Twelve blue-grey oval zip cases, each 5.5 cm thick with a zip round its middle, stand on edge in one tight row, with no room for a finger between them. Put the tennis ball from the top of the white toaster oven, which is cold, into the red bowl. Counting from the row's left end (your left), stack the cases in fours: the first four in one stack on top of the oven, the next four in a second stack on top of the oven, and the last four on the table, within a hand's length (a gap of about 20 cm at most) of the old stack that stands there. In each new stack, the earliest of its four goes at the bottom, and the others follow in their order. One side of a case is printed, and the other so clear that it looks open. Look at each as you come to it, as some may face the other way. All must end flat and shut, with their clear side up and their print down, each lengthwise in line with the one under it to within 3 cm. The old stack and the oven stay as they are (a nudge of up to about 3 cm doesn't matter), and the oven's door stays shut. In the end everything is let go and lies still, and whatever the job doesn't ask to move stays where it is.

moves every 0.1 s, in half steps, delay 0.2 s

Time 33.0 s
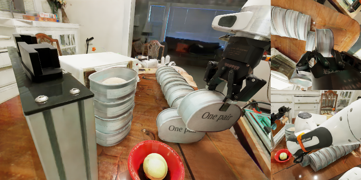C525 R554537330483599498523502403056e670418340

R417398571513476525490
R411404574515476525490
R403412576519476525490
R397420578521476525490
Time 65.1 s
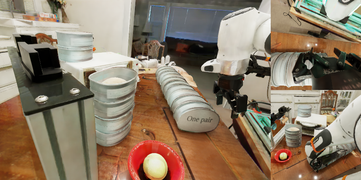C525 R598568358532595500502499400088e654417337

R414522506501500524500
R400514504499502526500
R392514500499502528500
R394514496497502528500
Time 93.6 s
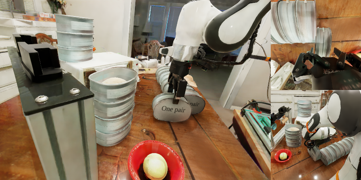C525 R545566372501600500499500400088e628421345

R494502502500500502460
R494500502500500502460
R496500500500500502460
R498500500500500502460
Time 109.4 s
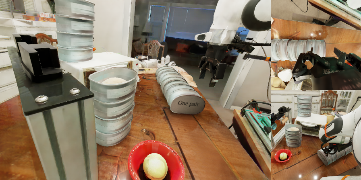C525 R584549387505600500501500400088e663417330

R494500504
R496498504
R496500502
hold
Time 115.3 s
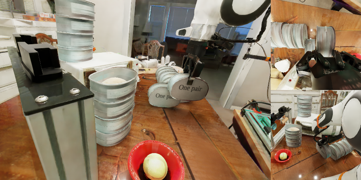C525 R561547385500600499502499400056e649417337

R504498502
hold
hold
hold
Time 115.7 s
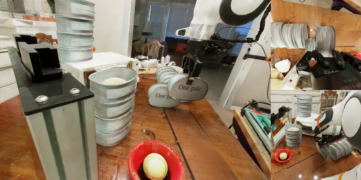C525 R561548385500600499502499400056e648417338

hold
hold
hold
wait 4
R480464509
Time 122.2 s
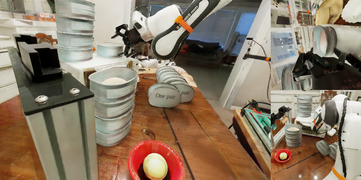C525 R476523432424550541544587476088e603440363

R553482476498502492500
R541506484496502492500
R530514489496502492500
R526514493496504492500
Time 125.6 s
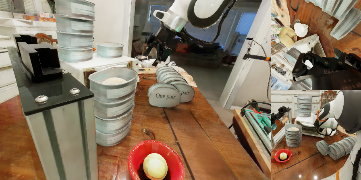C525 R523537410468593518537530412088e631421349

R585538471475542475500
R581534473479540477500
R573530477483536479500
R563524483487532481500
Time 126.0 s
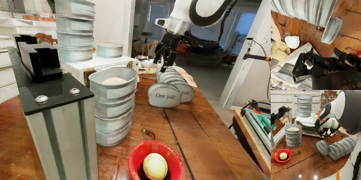C525 R534544405483598509523513403088e632420348

R546512492491524488500
R538510496494520488500
R534508497494518490500
R532508497496518490500
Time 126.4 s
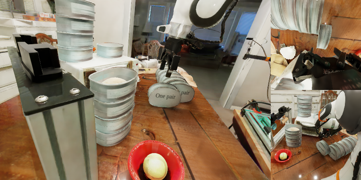C525 R540548402492600504512505401088e632420348

R530508501496516492500
R528508501498514492500
R526510503498514492500
R526510503498514492500
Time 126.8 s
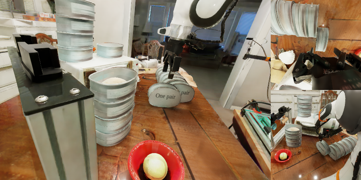C525 R544550401496600501507501400088e632420349

R524510503498514492500
R520508507498510494500
R514504509500508496500
R510502508502506496500
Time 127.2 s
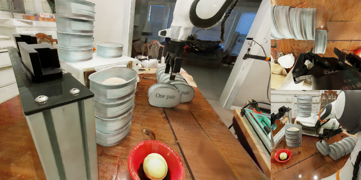C525 R546551400499600499503499400088e632420349

R508500508502506498500
R508500508502506498500
R508500508502506498500
R508500508
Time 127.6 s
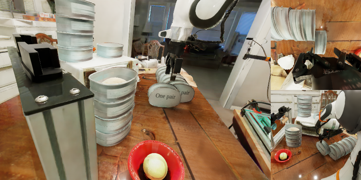C525 R546551400499600499502499400088e632420349

R506500506
R504500504
hold
hold
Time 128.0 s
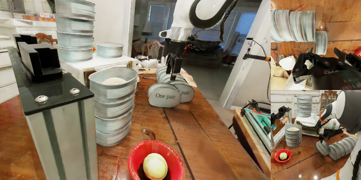C525 R547551401500600499499499400088e632420349

hold
hold
hold
hold
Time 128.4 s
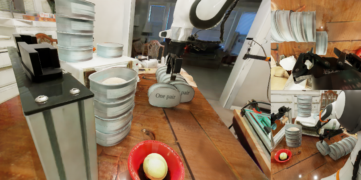C525 R547551401500600500500500400088e632420349

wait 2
R486526499500498500500
R472554497500494500500
R472554499
R472558505
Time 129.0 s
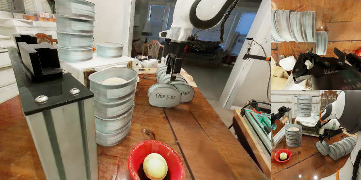C525 R547553400501600499500499400088e631421350

R474554509
R475552513
R478552511
R478544511
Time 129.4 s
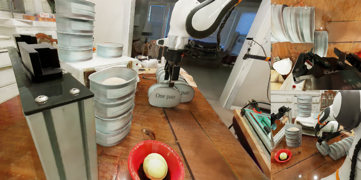C525 R546561399502600499501499400088e626423352

R480536511
R480522511502498504460
R480512511502498504460
R480506511504498504460
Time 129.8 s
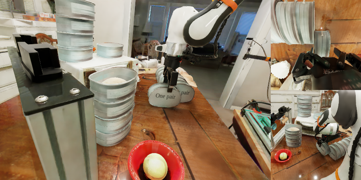C525 R546567399502600498501498400085e623425354

R480502511504498506460
R482502509504500506460
R482504509502500504460
R486504505502500504460
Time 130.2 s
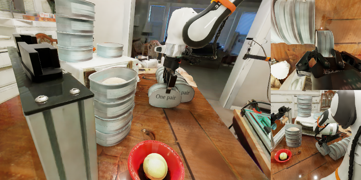C525 R545567400502600499502499400056e622425355

R490504504502500502460
R494504502
R496504500
hold
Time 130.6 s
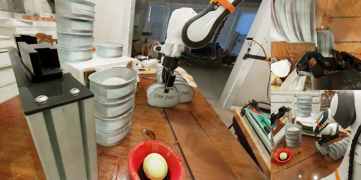C525 R544567401500600500502500400056e621425355

hold
R500460500
R498416498
R494374500
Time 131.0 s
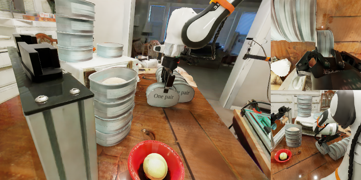C525 R543567401500600500502500400056e622425355

R494342498
R502366496
R512408492
R520452491
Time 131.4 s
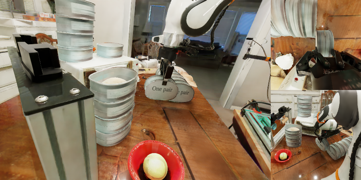C525 R539552402499600501502501400056e626423352

R524480491
R524488491496500496490
R522488491
R518486493
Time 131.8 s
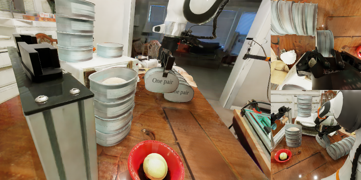C525 R539547402499600501502501400056e629421350

R514486493
R510488494
R506492496
R504496496
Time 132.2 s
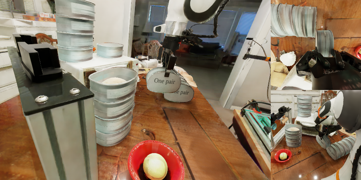C525 R541546401500600500502500400056e630421349

hold
hold
R498504500
R496502500
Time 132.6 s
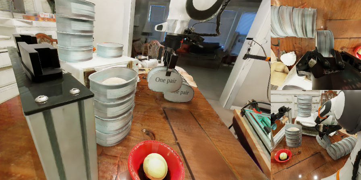C525 R542545401500600500502500400056e632420349

R496502502
R496502502
R496502502
R496502504
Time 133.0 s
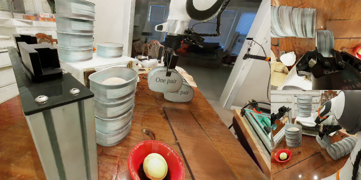C525 R542545400500600500502500400056e632420349

R496502504
R484460509506490508490
R469420515511478518490
R453384522519470527490
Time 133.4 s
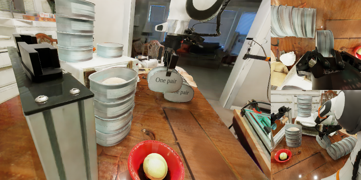C525 R542545400500600500503500400056e633420348

R445362526523468531490
R437360529525468531490
R429368533525466531490
R425392535527466529490
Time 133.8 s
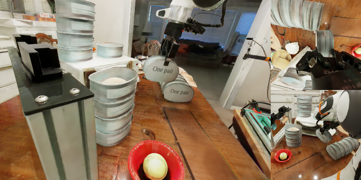C525 R534528405486599508518510402056e638418345

R425412535527466529490
R425430535529468527490
R423440535529468527490
R420444537531470525490
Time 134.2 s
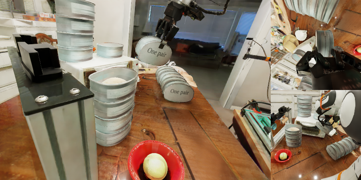C525 R525513410470594517531527409056e642418342

R416446539531470525490
R410454540533470523490
R404460544533470523490
R400468546535472523490
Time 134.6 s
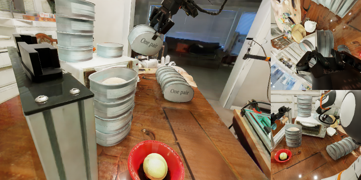C525 R515504415455586526540545420056e641418343

R396474548535472523490
R394480550537474522490
R392484550539474522490
R390490550539476522490
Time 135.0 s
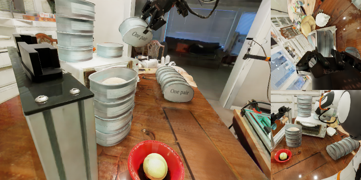C525 R504499422442575532544562435056e635419346

R386494549541478522490
R384504547541478520490
R386510551541480520490
R388520551541480522490
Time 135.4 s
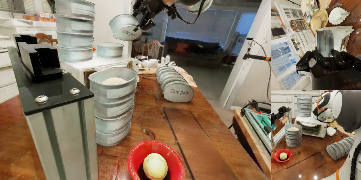C525 R492497429431561539544578455056e626423352

R388526551543482522490
R410542536531486517490
R433556519519490513490
R454550506510494508490
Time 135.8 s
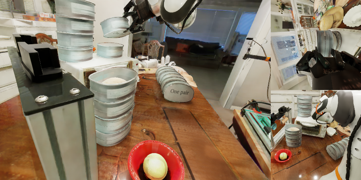C525 R480501436424547544540588475056e615430361

R466536499504494506490
R470516493502496506490
R472504491502496506490
R476498491502496506533
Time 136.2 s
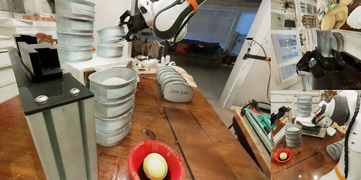C525 R478509438423545545539589478056e609436366

R476496489502496506533
R476498489502496506533
R476498489502496506524
R476498489502496506515
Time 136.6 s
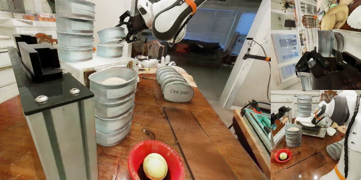C525 R477509438423545545539589478073e608437366

R480500489500496504506
R486502493
R492500498
hold
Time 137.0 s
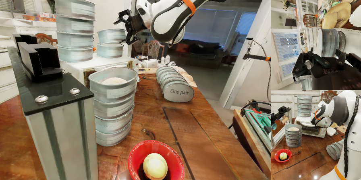C525 R475509437421543544538590480088e608438367

R502498504
R504498502
hold
hold
